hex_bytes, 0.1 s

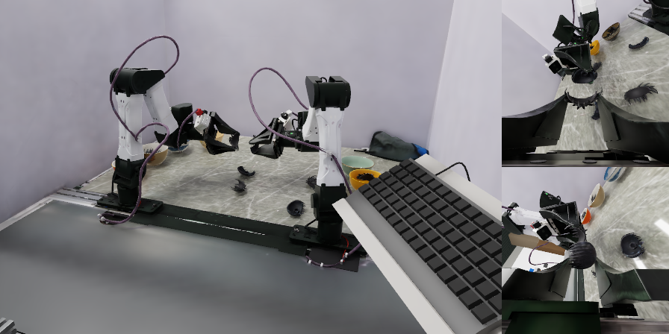R 19 453 1234, -94 9 34, 24 86 45, 50. L -58 441 1252, 96 -1 -27, -20 64 -74, 61. Camera 592, 0 40 92, 100 0 0

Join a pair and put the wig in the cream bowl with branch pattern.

80280280B8177F67DB7F87FF7FD7FC800800800604
